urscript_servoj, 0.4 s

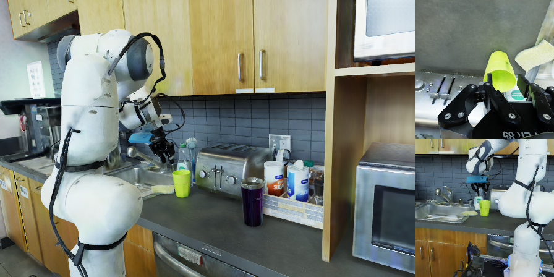R joints 8 8 30 -117 -27 134 54, 526 345 186, 34 -6 -94, 0 100 -7, 46. Camera -253 -549 488, 75 63 -17, 64 -77 -5
servoj([0.1410, 0.1402, 0.5284, -2.0443, -0.4791, 2.3471, 0.9408])
rq_move(119)

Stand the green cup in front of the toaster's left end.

servoj([0.2219, 0.3354, 0.4827, -1.8531, -0.6812, 2.3184, 1.1040])
